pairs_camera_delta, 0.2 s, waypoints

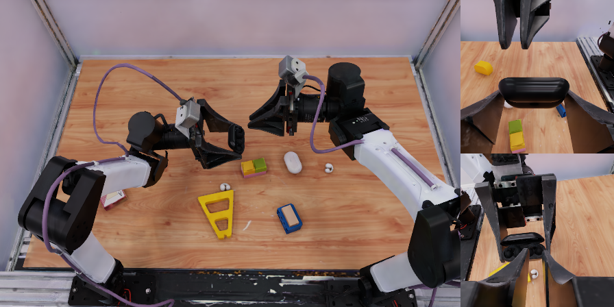R 50 -72 798, -99 -2 14, 10 -82 56, 18. L 12 -28 835, 99 -6 -15, -2 86 -51, 68. Camera 943, -3 -50 -86

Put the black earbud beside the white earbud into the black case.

R: position x=+0 y=+17 z=-10 rotation rx=+2.6 ry=+7.9 rz=-8.8 grip=-7 | L: position x=+0 y=+0 z=+0 rotation rx=+0.0 ry=+0.1 rz=+0.1 grip=-41
